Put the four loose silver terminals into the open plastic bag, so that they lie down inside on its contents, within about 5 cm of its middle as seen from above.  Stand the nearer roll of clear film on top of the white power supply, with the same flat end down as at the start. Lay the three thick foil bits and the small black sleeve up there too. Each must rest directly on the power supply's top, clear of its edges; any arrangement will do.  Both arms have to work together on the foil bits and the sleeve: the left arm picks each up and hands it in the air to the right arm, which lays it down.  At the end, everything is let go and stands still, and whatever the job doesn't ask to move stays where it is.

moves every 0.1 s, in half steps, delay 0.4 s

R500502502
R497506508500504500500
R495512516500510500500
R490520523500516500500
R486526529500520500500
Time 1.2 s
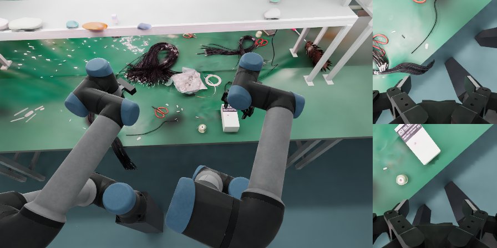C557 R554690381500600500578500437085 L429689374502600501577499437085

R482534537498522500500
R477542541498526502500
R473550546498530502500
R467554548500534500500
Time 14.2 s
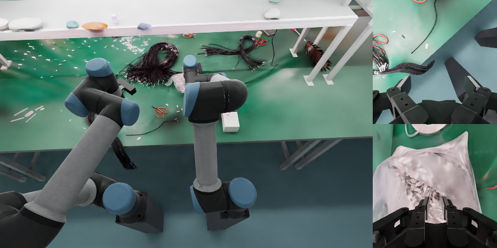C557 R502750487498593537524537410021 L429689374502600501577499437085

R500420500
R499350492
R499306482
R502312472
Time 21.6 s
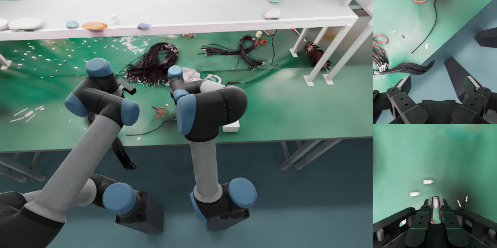C557 R484754438499600500515500401008 L429689374502600501577499437085

R498496502
hold
hold
hold
hold
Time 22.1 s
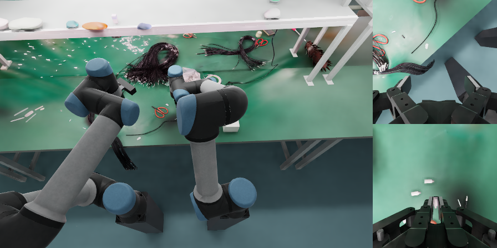C557 R484753438499600500515500401008 L429689374502600501577499437085

R514472555514496501492
R555402672544488503492
R601332767570482501492
R584372694552488499492
R566410625534492496492
R529470544512498497492
R522476535510498499492
R502506500
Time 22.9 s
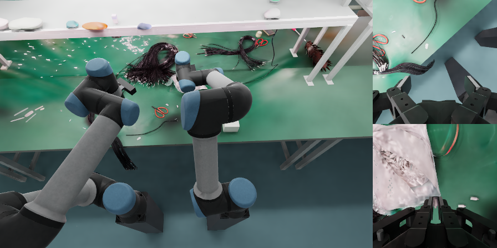C557 R497730473497595532523532408008 L429689374502600501577499437085

R502506500
R502504500
R502506498
R502504498
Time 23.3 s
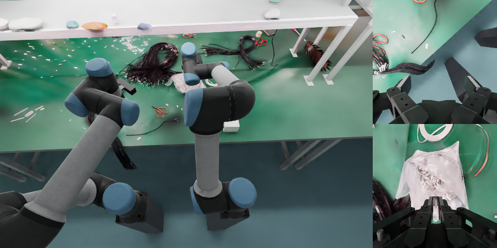C557 R500726479498593538525537410008 L429689374502600501577499437085

R502504500
hold
hold
hold
hold
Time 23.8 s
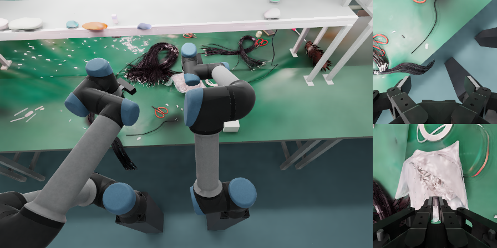C557 R500726479498593538525537410008 L429689374502600501577499437085

R499550512
R498642530
R498680532
R501622518
R500538502
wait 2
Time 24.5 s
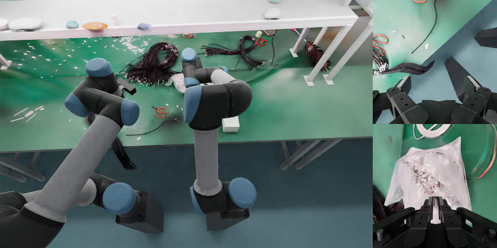C557 R500740482498593538525537410008 L429689374502600501577499437085

hold
R500500500500500500514
R500500500500500500513
R500498500500500500513
hold
